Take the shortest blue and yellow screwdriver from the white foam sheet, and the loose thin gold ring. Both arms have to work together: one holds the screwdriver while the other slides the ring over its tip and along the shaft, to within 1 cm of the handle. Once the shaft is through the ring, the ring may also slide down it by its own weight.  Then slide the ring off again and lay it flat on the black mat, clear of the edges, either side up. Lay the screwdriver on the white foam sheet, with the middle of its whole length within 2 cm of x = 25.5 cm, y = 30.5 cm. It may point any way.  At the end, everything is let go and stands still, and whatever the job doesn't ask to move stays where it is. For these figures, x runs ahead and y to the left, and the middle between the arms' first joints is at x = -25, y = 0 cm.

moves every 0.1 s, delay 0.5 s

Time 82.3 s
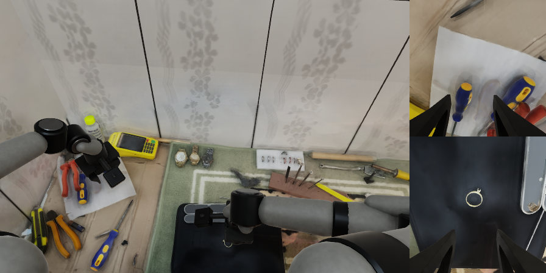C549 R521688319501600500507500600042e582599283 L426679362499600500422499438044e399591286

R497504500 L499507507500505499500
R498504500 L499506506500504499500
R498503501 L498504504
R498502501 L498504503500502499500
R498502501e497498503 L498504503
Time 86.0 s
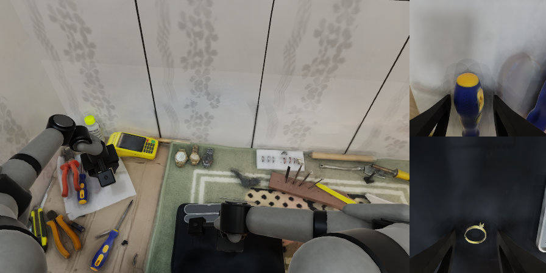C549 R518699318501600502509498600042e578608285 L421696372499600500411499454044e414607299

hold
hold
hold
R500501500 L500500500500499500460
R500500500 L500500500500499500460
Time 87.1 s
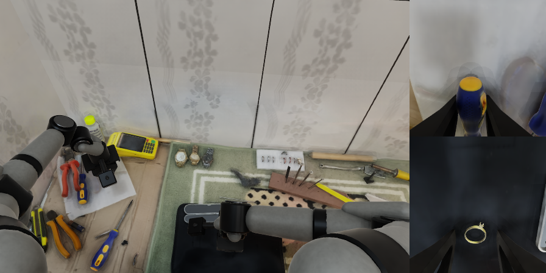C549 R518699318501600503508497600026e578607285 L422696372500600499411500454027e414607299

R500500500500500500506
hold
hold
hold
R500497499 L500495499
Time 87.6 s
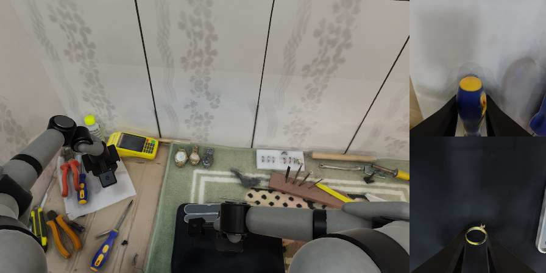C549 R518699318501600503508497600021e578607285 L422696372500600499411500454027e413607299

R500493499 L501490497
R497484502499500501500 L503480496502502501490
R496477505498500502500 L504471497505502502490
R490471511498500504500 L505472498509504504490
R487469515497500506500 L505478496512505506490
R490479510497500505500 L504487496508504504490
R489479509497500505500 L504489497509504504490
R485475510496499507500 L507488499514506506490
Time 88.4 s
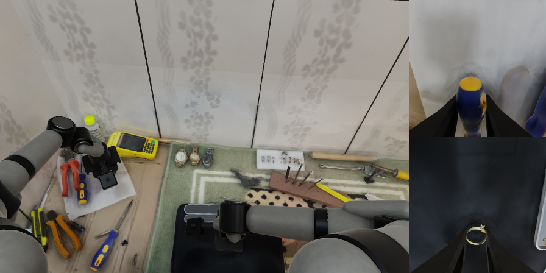C549 R516695318499600502507498600021e578605286 L425692369500600501411500455027e408604295

R486477510497499506500 L510490496511506504490
R487476513498499506500 L508490496510505504490
R484475510496499507500 L507488498513506506490
R487479509497500506500 L510491496510506504490
R487477512497500506500 L511490497511506503490
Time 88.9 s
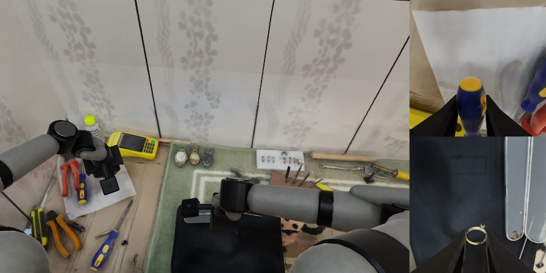C549 R509683324489599497507504600021e578599287 L429685366492598519407500462027e399597287

R483475510495499507500 L510488497514506505490
R485478511497499506500 L509492495510506504490
R485476512498499506500 L510492496510506504490
R483475510496499507500 L510490496513506505490
R485478510497499506500 L512493493509505504490
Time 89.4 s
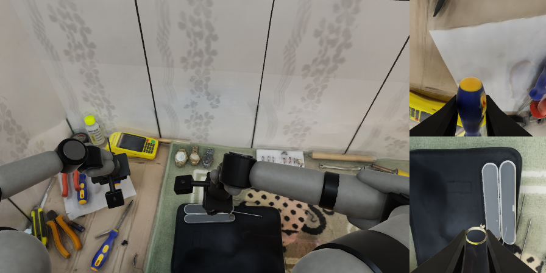C549 R504673330479598493506508600021e578595289 L433682364488592538404500471027e395593280

R485476511497499506500 L511494494509505504490
R482474510495499508500 L510490496513506506490
R484477510497499507500 L511493494510506504490
R484476511498499506500 L511494493509505504490
R482474510496499507500 L511490495513506505490
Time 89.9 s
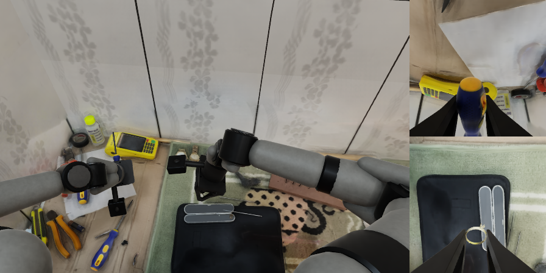C549 R496661337468594491504511599021e576593291 L439678360487582555402498480027e392591276

R484477510497499506500 L512493495510505504490
R484475510497498507500 L510494494509505504490
R481473510495498508500 L512489495513507505490
R484477509497499506500 L512492494510506504490
R483476509498499506500 L511494493509505504490
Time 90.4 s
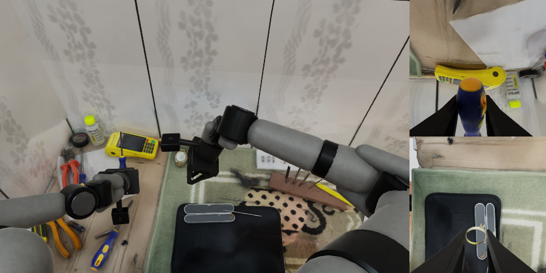C549 R489650343458589485501518598021e573591295 L443674358487567573401492489027e392591273

R481473509496498508500 L512490495512506505490
R484476509497499507500 L512493494510505503490
R484480507498499505500 L512494495509504503490
R484484505498498504500 L512492496511505504490e505499507
R485485505498498504500 L513493496510506504490e507497510
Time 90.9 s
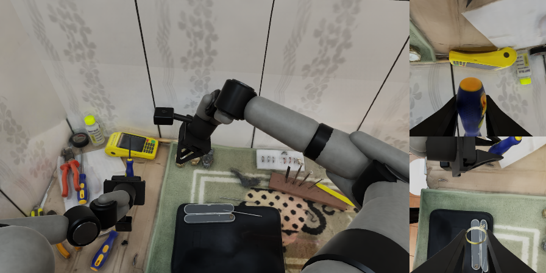C549 R482639349448583480498522597021e568590299 L448670354490550586401485497027e391593272

R489487504499499503500 L508491502507504503490
R490491503 L509485506509503502490
R490494502 L510490501508504503490
R490494503 L510489503508505504490
R492494503 L510483509509504502490
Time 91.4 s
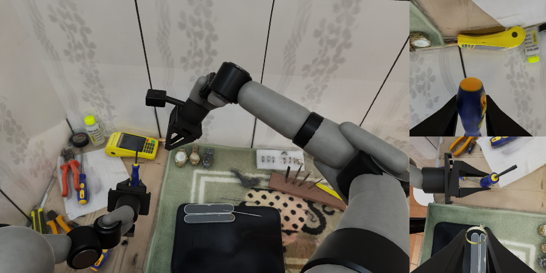C549 R476632353443579477495524597021e564590302 L452670349494538592402479502027e393594273

R494495503 L509488505507503501490
R495495502 L508493503505503501490
R495495502 L508492503505503501490
R495495502 L508492503505503502490
R494495502 L508492502505503502490
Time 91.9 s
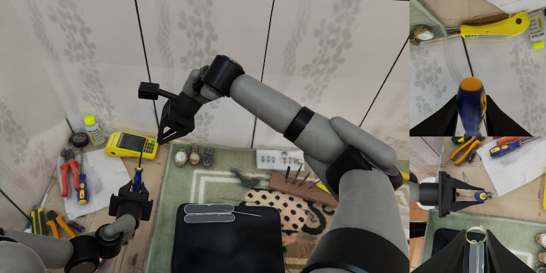C549 R472630355442578477495525597021e560589304 L455667348497528596403475504027e398589279

R496495501 L507493503504502501490
R498496500 L506494504503502501490
R499496501 L504495504
R499496501 L503496503
R499497500 L503497503
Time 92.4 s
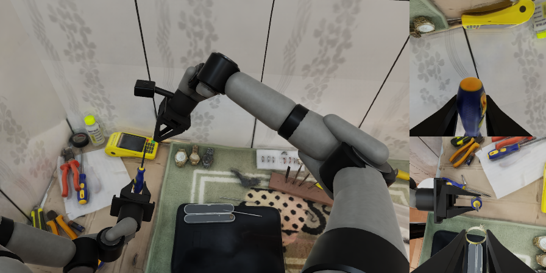C549 R470630356442578477494525597021e558589305 L456666348499522598404473505027e402587284

R499496500 L503497502
R499497500 L502497502
L501498501
hold
hold
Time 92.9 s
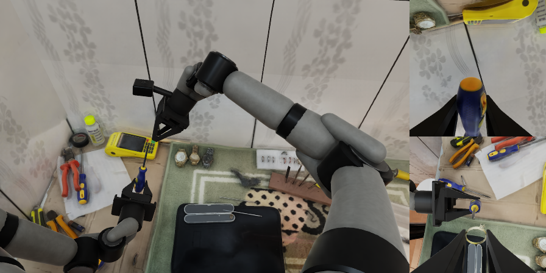C549 R470629356442578477494525597021e557589305 L457665348500521598404472506027e404586286

hold
R498502498
R497503496
R494506494
R492507493
R491511492
R492515492
R493520492
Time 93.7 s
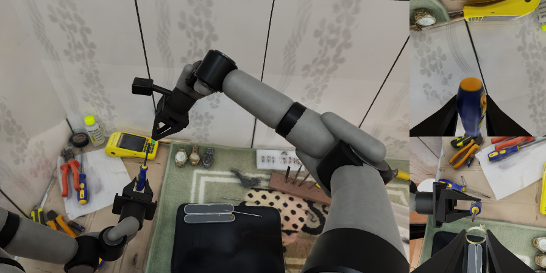C549 R470629356442578477495525597021e557589305 L458664348500520598404472506027e404586286

R493522492
R492525492
R491524492
R494516495
R495513496
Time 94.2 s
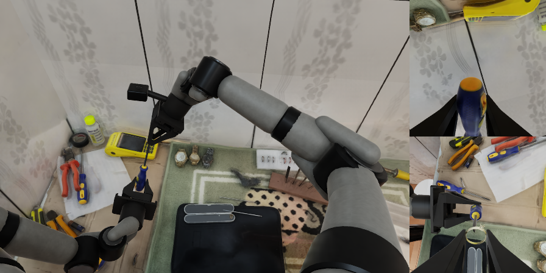C549 R466633354442578477495524597021e556592305 L458664348500520598404472506027e404586286

R494513497
R494514495
R495513495
R497508498
R497507498
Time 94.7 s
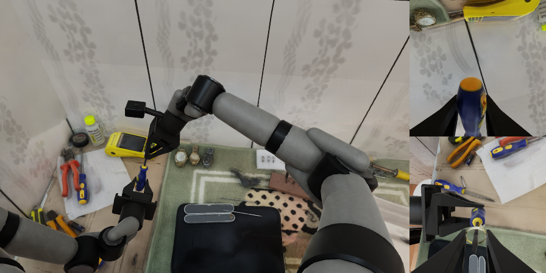C549 R464642352442578477495525597021e555597305 L458664348500520598404472506027e404586286

R497507498
R497508498
R497508498
R497507498
R498508498
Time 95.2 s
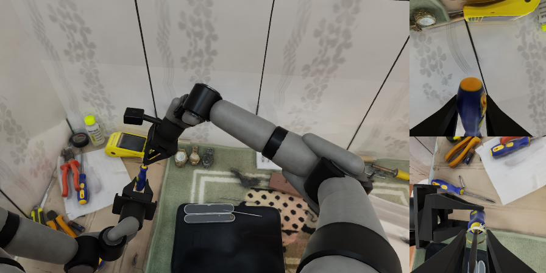C549 R462646351442578477495525597021e555600305 L458664348500520598404472506027e404586286

R499506499
R499504499
R499503500
R499503500
R499503500
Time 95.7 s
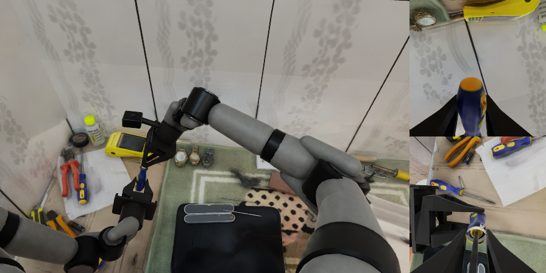C549 R462648350442578476495525597021e554601305 L458664348500520598404472506027e404586286

R499503500
R499502499
hold
hold
hold
R501496501
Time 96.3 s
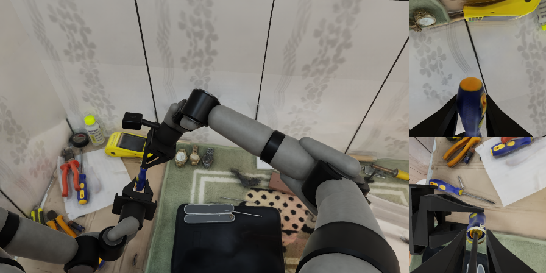C549 R461649350442578477495525597021e554601305 L458664348500520598404472506027e404586286

R502492502
R505482504
R508474505
R509467508
R511468506
R511469505 Le504497504
R512470506 Le504497504
R520478500 L496502503496497498490
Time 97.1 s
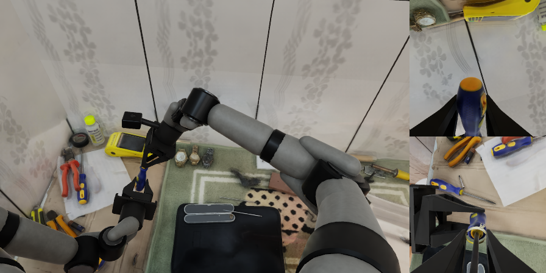C549 R462643351442578477494524597021e555598305 L458664348500520598404472506027e404585286

R528486495 L493504504493496496490
R534498489 L492505503491496496490
R536504486 L490505503490495496490
R535508485 L489505503490495496490
R534513486499501499500 L488506503489494496490
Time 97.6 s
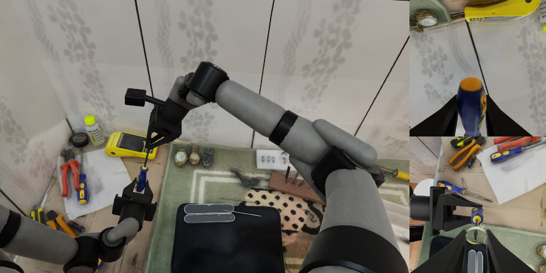C549 R467631354442578477493523597021e559592304 L457665349499522598404473505027e405584286

R532515485500500498500 L487509503487493495490
R524512487 L490506502490495496490e491497489
R517518488501500496500 L489506502489495496490e490497488
R513524486503499493500 L485513499484493494490
R510529485504498491500 L482515499482491493490
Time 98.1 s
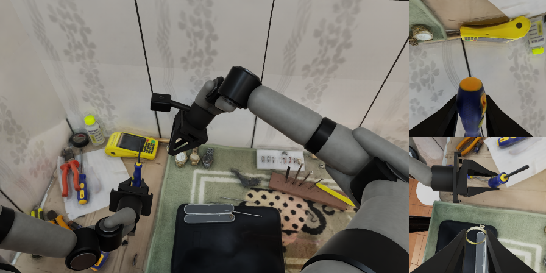C549 R483633347443579477494524597021e571590297 L453668351493539592402481501027e403582284

R510528488505498491500 L485511502484492493490
R509528488505498491500 L486510503484493493490
R509529487504499491500 L485510504484492494490
R509529488504499490500 L481510504484492494490
R509528487505498490500 L483510503484492494490
